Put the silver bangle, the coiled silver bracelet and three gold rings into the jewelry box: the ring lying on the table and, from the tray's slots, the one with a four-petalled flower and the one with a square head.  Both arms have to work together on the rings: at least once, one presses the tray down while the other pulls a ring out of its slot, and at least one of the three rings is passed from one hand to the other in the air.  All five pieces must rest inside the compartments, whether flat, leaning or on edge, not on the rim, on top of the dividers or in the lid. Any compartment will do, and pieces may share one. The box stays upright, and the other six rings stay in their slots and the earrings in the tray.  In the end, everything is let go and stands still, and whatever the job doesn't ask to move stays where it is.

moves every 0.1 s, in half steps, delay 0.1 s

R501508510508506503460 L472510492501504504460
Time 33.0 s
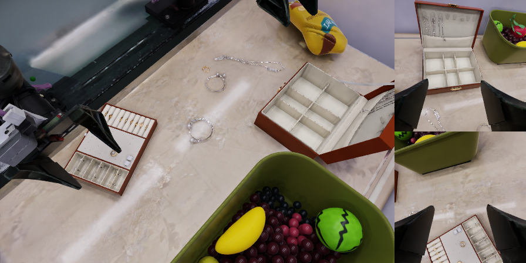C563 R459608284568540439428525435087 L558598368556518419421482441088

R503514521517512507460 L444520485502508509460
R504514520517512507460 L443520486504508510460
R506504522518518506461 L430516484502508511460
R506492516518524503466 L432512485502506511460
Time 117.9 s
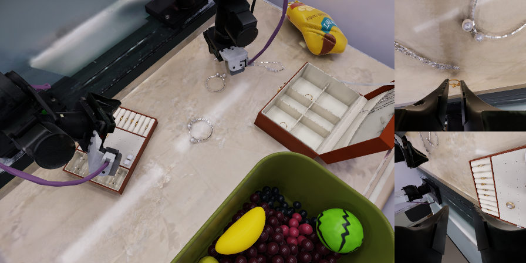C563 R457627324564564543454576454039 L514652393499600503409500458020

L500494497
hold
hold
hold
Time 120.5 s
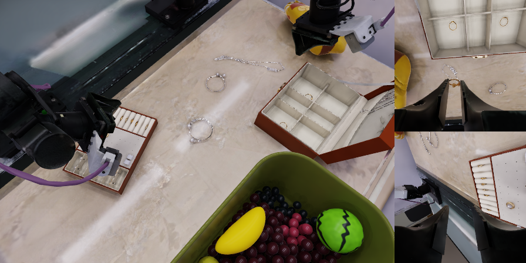C563 R457627324564564543454576454039 L567622365524594476426502433020

L550590454490490495500
L546606458492492497500
L538610467495492497500
L533606474496494498500
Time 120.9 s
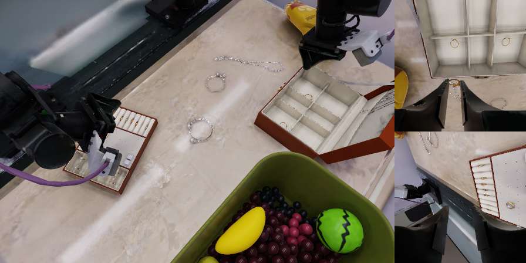C563 R457627324564564543454576454039 L573631360526593474428501431020

L529590478496494498500
L526578478495494497500
L522568483495494497500
L518564487496494498500
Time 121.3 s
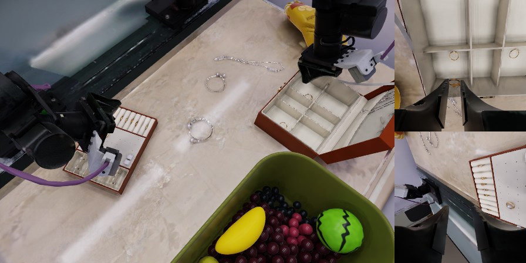C563 R457627324564564543454576454039 L576641357527593473428501430020

L515560490497494500500
L513558491498494501500
L510556494498494501500
L509556495498494501500
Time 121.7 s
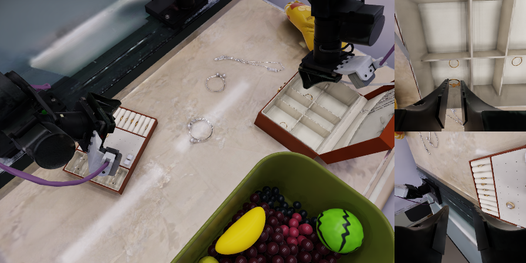C563 R457627324564564543454576454039 L577644356528592472428501430020

L509554495498494501500
L507554496498494501500
L506550498500494503500
L506546500500494503500
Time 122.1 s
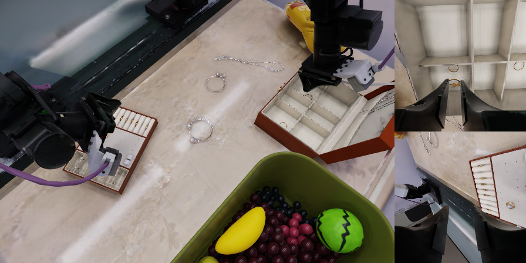C563 R457627324564564543454576454039 L578647355529592472429501430020

L504542502
L504538502
L503538500
L503538500
